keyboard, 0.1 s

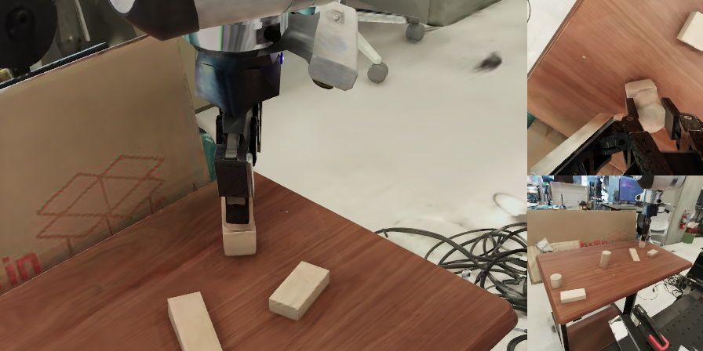R -22 456 676, 0 100 -1, -7 -1 -100, 29. Camera 508, 0 54 84, 100 0 0

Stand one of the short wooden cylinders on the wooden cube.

> w1 x6
